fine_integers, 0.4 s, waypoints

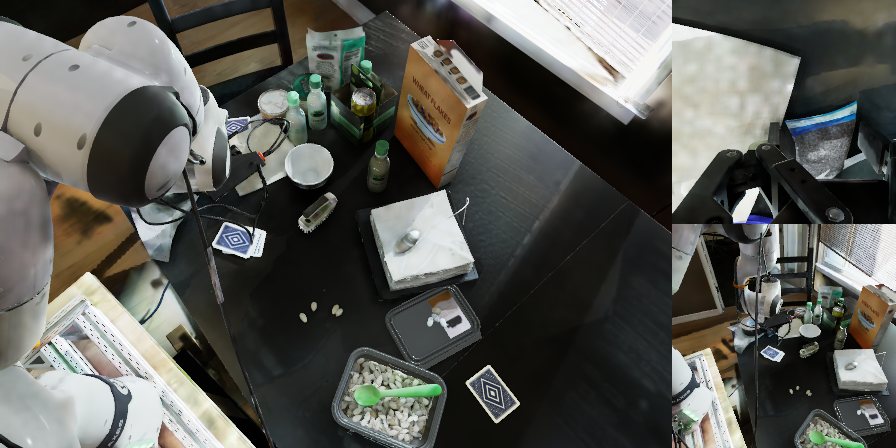R 451 278 11, 1 16 -99, -99 11 1, 64. Camera 233 -298 901, 33 29 -90, 66 -75 -1
45054,27822,1113,-20201,22467,1680,6438

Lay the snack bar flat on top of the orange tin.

45034,27781,1223,-20183,22543,1611,6419
